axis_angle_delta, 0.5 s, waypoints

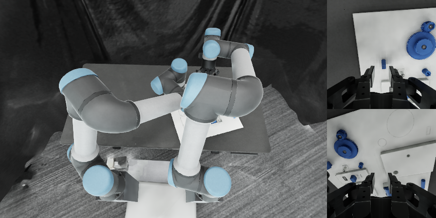R 553 -269 122, -44 0 -90, 2 -100 -1, 25. L 492 -97 66, 0 0 -100, 21 -98 -1, 27. Camera -92 -42 1046, 46 2 -89, 1 -100 -2

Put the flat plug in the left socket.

right position: 0.0 0.0 0.0; gripper: 2.5
left position: 0.2 -0.4 -0.2; rotation: -0.10 -0.03 0.99 5.0
